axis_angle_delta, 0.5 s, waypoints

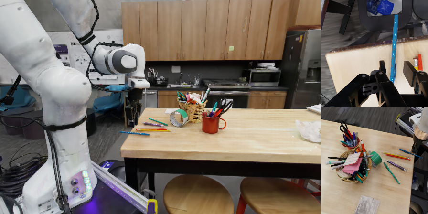R 287 16 52, -12 -1 -99, 91 39 -12, 34. Camera -191 -515 323, 76 59 -26, 61 -79 -1

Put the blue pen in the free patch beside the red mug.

position: 0.2 0.1 -4.4; rotation: 0.15 0.89 0.44 0.9; gripper: 3.4
